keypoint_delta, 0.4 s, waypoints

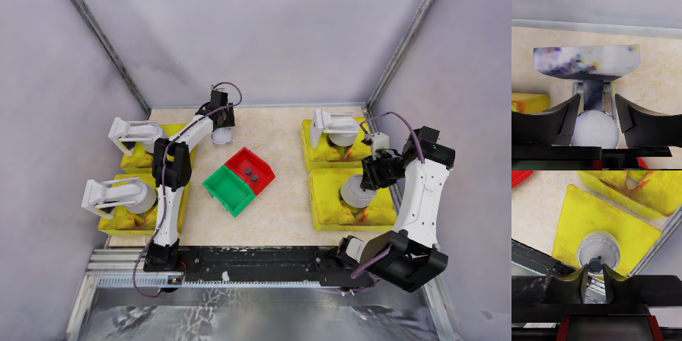R 340 656 322, -28 88 39, 90 10 41, 30. L -180 784 709, -6 66 75, 100 1 8, 68. Camera 857, -3 87 49, 100 3 0

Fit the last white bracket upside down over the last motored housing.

R501506505528501515474495491 L493508502496493507505494506
